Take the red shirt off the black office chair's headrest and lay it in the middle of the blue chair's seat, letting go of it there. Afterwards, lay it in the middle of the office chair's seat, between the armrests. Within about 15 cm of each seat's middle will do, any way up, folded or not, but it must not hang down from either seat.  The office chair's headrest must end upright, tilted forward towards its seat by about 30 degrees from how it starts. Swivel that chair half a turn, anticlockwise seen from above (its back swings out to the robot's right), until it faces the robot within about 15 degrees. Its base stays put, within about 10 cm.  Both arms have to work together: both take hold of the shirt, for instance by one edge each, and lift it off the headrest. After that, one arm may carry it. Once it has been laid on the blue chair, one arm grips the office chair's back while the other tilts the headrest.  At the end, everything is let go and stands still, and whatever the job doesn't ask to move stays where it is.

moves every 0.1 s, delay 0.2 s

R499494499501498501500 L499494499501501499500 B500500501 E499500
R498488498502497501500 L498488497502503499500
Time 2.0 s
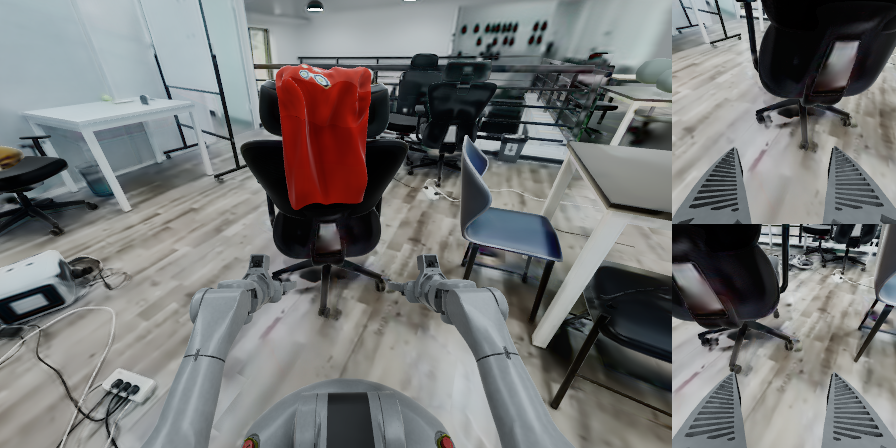C533 R557663413497564577600502502119e552605265 L450661413501564577600499499119e436604265 E500533

R496476495504493502500 L496477493504506498500
R493466493505490504500 L494467491505509497500
R495456492507488504500 L490457488507511497500
R493449491508486504500 L489450486508513496500
R493447490508485504500 L490448485509513496500
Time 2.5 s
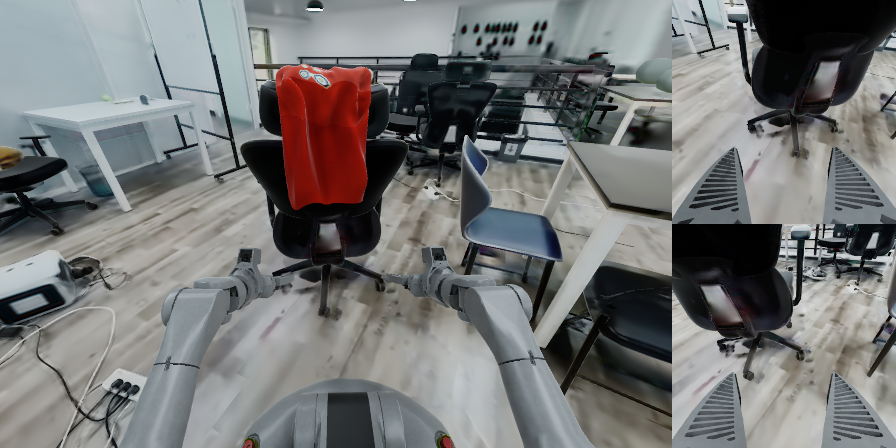C533 R553647411482556581598508517119e560606262 L449646411514557581599494486119e427603260 E500533

R492447490508485504500 L490447486509513497500
R492446490508485504500 L492448486509513497500
R492445491509485505500 L492447487509513496500
R491445492509485505495 L496447488509514496495
R489445493509485504495 L499447490509513497495
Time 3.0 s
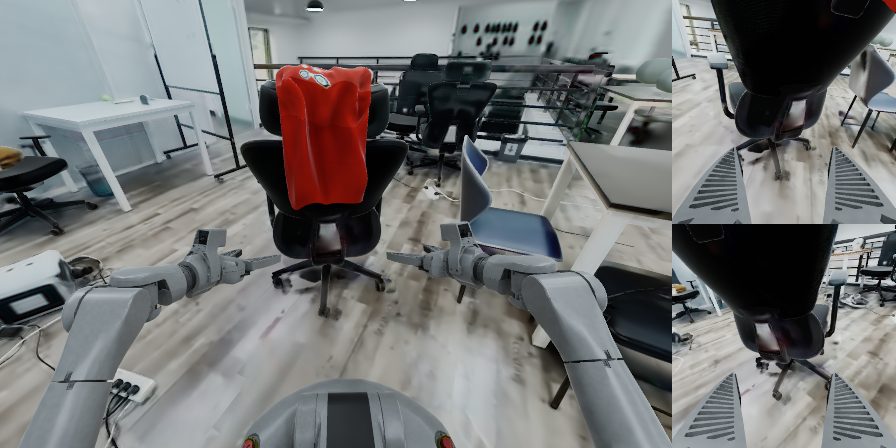C533 R548619406455541579589512544119e575605262 L445618403538541583592490462119e411597252 E500533

R488443495509485504500 L504448492508513496500
R487444495509485504500 L509447494509513496500
R486443496509486505500 L512445497509512496500
R486443497509486505500 L515445497509512496500
R486442497509486505500 L515443498509512496500
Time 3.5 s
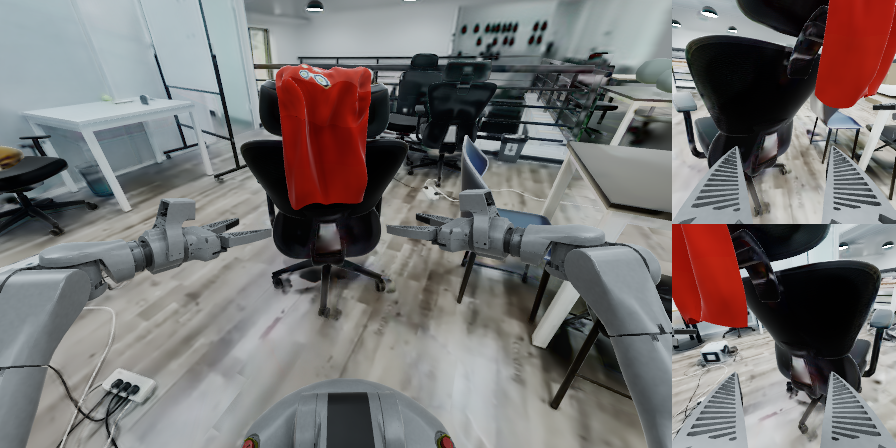C533 R541591402431525568572511569114e586600269 L449591399560525576580491440114e402591253 E500533

R486442497510486505500 L514443498509512496500
R485442496510486505495 L514442498509512495495
R484442495509486505495 L515442498509512495495
R484441495509486505500 L516443498509513496500
R485441496509486505500e512473533 L516442497510513496500e488476528
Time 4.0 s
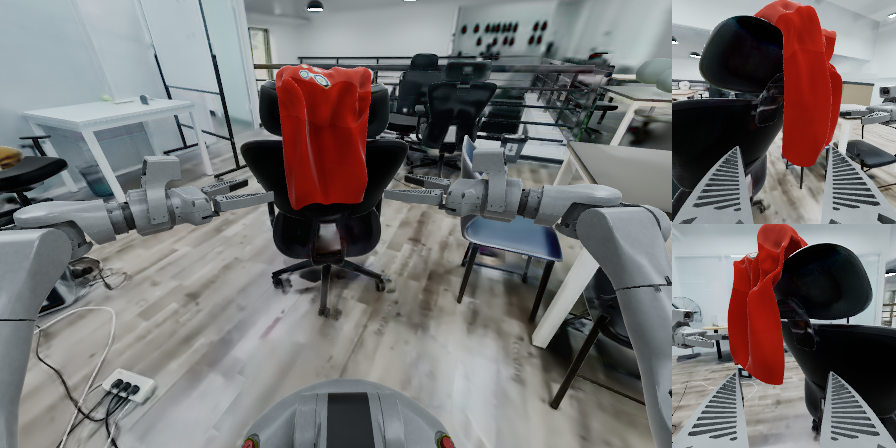C533 R532561398413506548548505587109e591592283 L458560396579507561561496421109e398584264 E500533

R492463499506492503500e511481519 L508463500506507497500e490483515
R503487503503499499500 L498488502
R500498500
hold
hold
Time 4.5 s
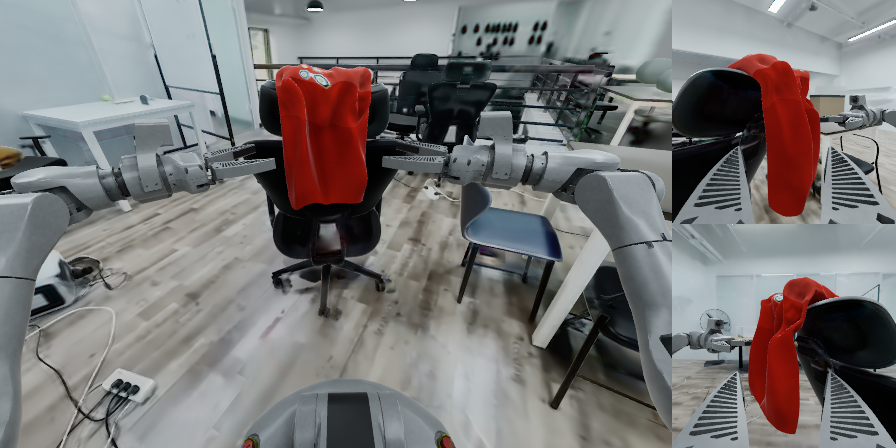C533 R529549398408500540540500592109e593586291 L461548396584500554554500416109e395579271 E500533

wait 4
R495497501 L505498502
R489494502 L509495503
R492495503 L507495502
R492495503e506496501 L508494502e495493501
R489495504e507495501 L510494504e494492501
R490494505 L508494504
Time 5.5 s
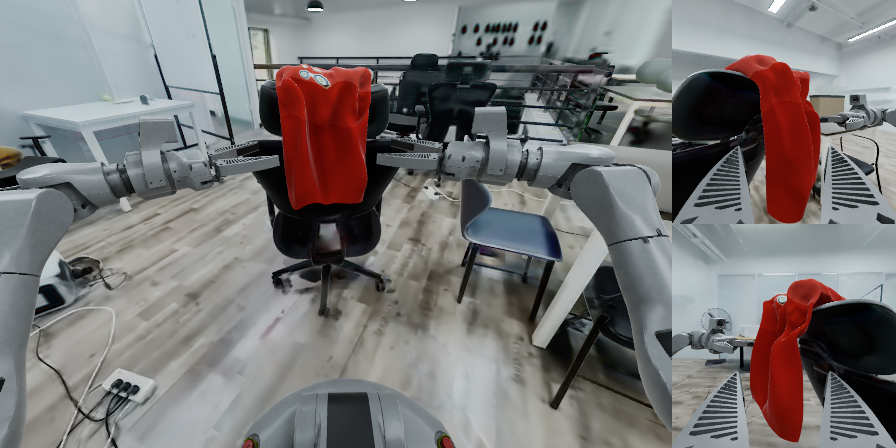C533 R524547398408500539539501592109e592586292 L465547397584500554554499416109e395578273 E500533

R489492505500500501500 L509492504
R492494504 L508494503
R492495504 L508494503
R489494505e501496504 L510494503
R487493504e501496505 L511493503
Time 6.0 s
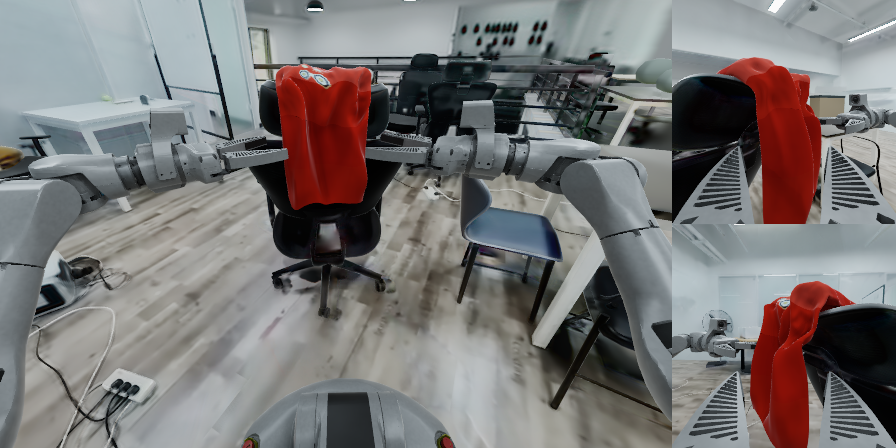C533 R519544399408500539539501592109e593584294 L468544399584500554554499416109e394576275 E500533

R490492505 L511493504
R492494503 L508494503
R491496504 L509495503
R488497506 L512497505
R487497507 L513496506
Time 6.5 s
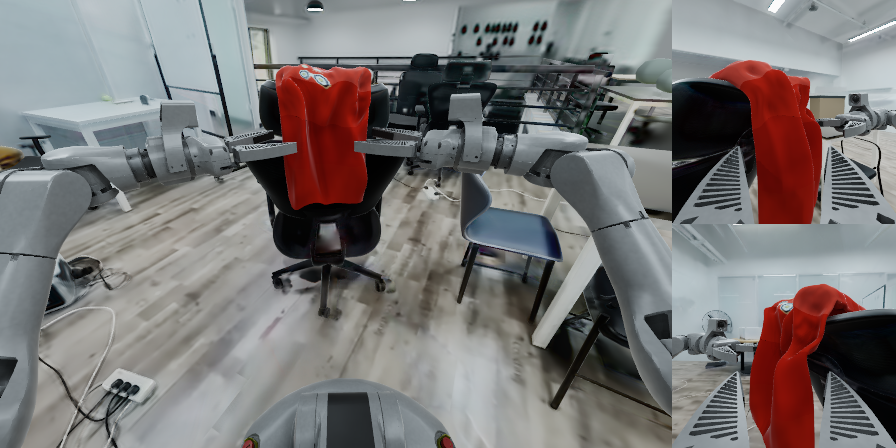C533 R514541400408500539539501592109e592583296 L473542401584500554554499416109e396576278 E500533

R491498506 L508497505
R491500506 L508498506
R489501508 L511500508
R488500509 L512500509
R493499507 L506500506
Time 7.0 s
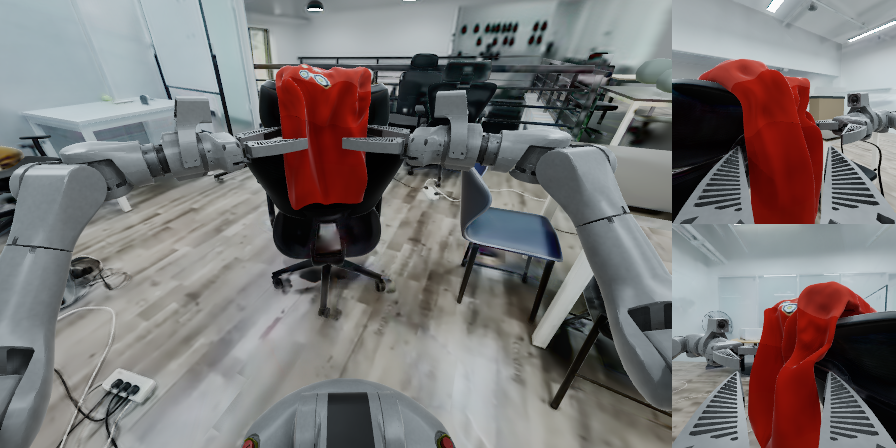C533 R507541402408500538538501592109e589583298 L479540403584500554554500416109e397576281 E500533

R495500506 L505500506
R493501507 L507501507
R495501505500500500460 L504501505500499501460
R499500503500500500460 L500501503501499501460
R501500502500500500460 L500501501500500500460
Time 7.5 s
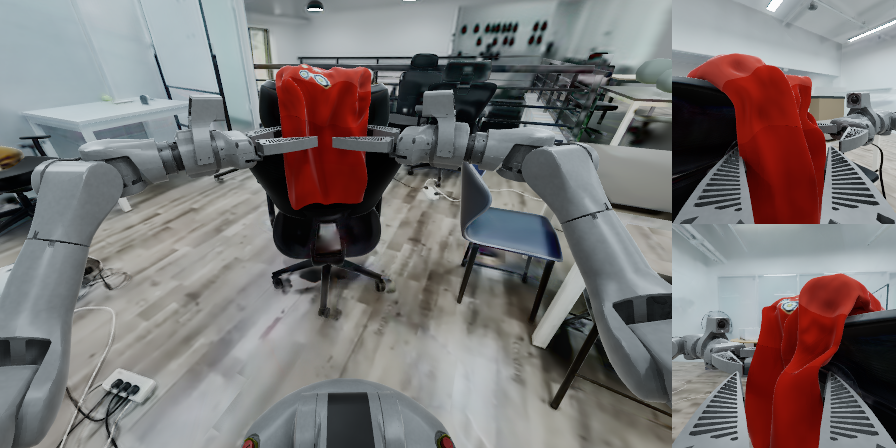C533 R503541404408500538538501592089e587582300 L482540406584500554554500416089e399576284 E500533

R500500500500500500460 L499501502500499500460
R498500498500500500460 L499501502500499500460
R495499494500498501463 L498501504500498500460
R495500494500498501463 L498501504
R495500494500498501463 L498501504
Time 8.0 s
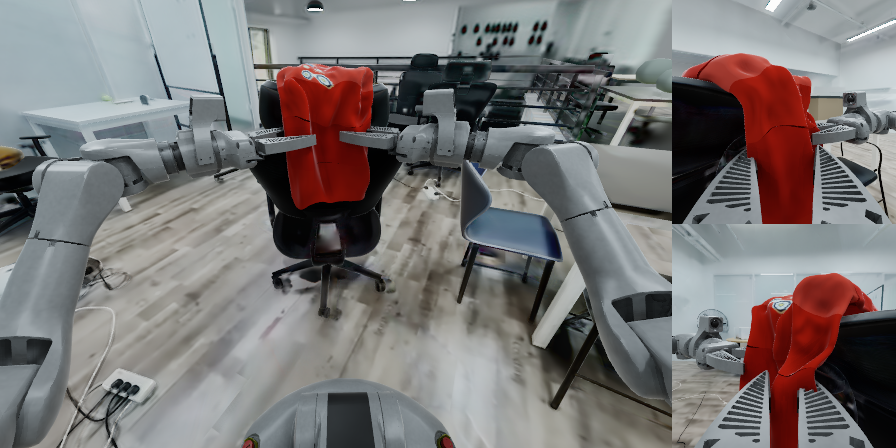C533 R505541406409500541541500591037e587582300 L483540405585500553553500415079e399576284 E500533

R495494492 L498495502
R495488490 L498488500501499499490
R496473486500498503490 L497473496502499498490
R498461482501498504490 L497462492502498498490
R499451479502498505490 L497452489503498497490
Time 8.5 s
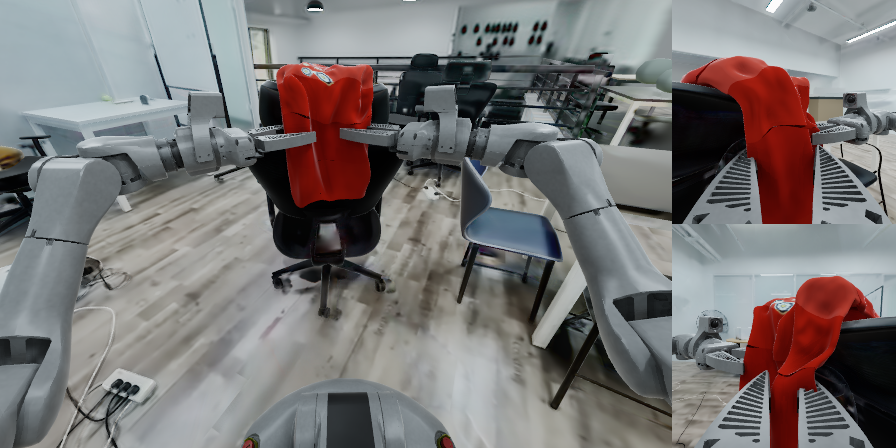C533 R505536405409499541541501591037e587581301 L483535403585499553553499415079e399575285 E500533

R499445478502498505490 L497446487504498496490
R499444477502498506490 L497444486504498496490
R500443476503499506490 L497444485504498495490
R500444475503499506490 L497444484504498495490
R499444475503499506490 L498444483504497494490
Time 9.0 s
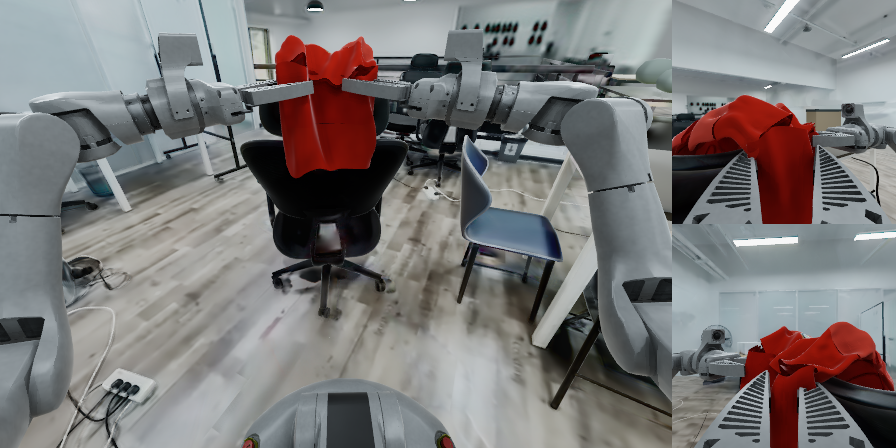C533 R506509395409489539540501592037e586576306 L484509393585489552552500415078e400573289 E500533

R500444473503499506490 L498444481504497494490
R500444472503499506490 L499445480504498495490e503488515
R500446468504499506490 L500449476503499495490e501486514
R500448463504499506490 L500453472503498496490
R501450459503499506490 L502457468503498497490
